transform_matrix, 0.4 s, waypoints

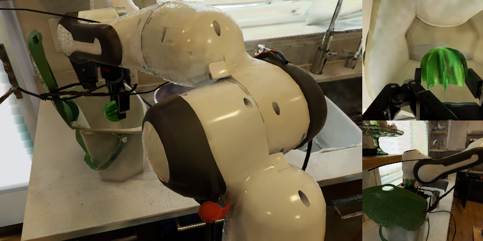R 561 188 212, -1 6 -100, 96 28 0, 58. Camera -165 145 770, 75 -14 -64, -17 -98 1
matrix: -0.279 0.960 -0.014 0.561 0.959 0.279 0.057 0.188 0.058 0.003 -0.998 0.212; gripper: 0.058

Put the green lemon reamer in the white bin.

matrix: -0.240 0.948 -0.209 0.556 0.962 0.261 0.076 0.191 0.126 -0.182 -0.975 0.107; gripper: 0.018
